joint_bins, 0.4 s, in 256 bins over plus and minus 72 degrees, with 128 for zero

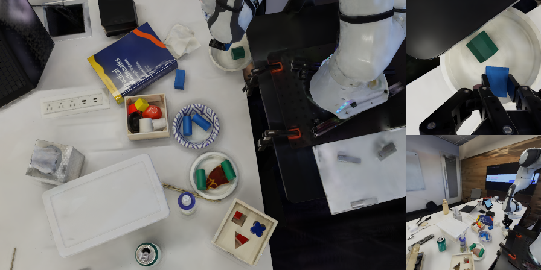R joints -45 35 -1 -145 -6 170 -6, 260 -265 85, -15 12 -98, 58 81 1, 29. Camera 472 389 1379, -6 -27 -96, -98 21 0

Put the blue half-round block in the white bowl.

128 136 128 132 128 132 128 1
